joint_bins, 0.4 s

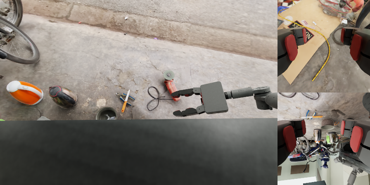R joints 132 -52 -22 25 1 76 33, 427 -248 253, 1 85 -53, -100 2 1, 106. L joints -62 -88 106 -97 -145 -105 40, 52 642 158, -37 62 -69, 87 48 -4, 106. Torso joints 175. Base. Camera 139 1 1092, 41 -1 -91, -1 -100 0

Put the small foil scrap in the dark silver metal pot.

128 128 128 128 128 128 128 255 120 126 119 148 126 133 123 255 128 128 128 128
